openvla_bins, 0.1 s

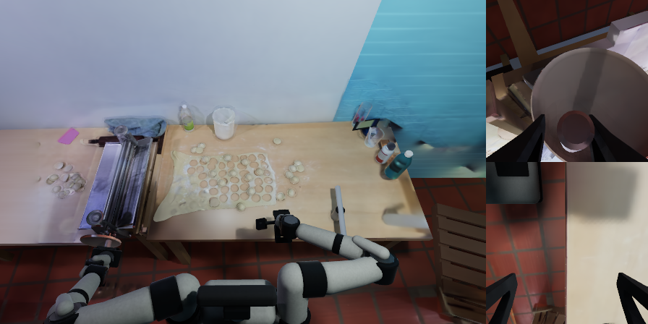R 161 293 1166, 0 51 86, -2 -86 51, 89. L -561 366 1130, -36 -5 93, -90 -23 -36, 37. Camera 1270, 0 -55 -84

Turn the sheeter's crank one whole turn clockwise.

128 128 128 128 128 128 252 128 129 128 128 139 120 107
